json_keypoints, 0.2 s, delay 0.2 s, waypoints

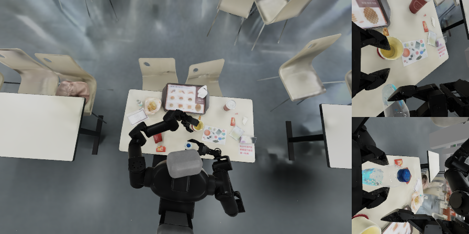R 200 -46 149, 15 87 -47, 99 -17 0, 61. L 350 -95 146, -23 -54 -81, -92 39 0, 56. Camera 177 41 1452, 18 2 -98, 12 -99 0
{"right": {"points": [181.8, -150.8, 205.2, 159.6, -39.5, 148.9, 239.9, -53.3, 149.0]}, "left": {"points": [377.6, -29.4, 242.9, 315.0, -79.6, 145.9, 384.9, -109.5, 146.1]}}

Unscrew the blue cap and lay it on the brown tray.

{"right": {"points": [182.3, -151.0, 204.7, 179.5, -43.0, 148.4, 220.5, -50.0, 148.3]}, "left": {"points": [399.4, 68.3, 292.1, 329.0, 45.0, 190.3, 387.2, -4.2, 189.9]}}
